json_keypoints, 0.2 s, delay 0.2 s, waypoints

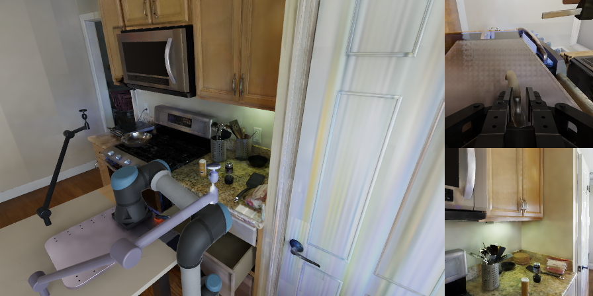R 178 -158 -291, 24 96 17, 0 -18 98, 15. Camera -402 -888 790, 71 57 -40, 63 -78 0
{"arm": {"points": [149.6, -273.2, -311.7, 178.2, -155.4, -307.9, 178.0, -161.6, -273.6]}}

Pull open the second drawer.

{"arm": {"points": [149.3, -273.1, -311.5, 177.8, -154.0, -316.1, 177.9, -162.4, -267.2]}}
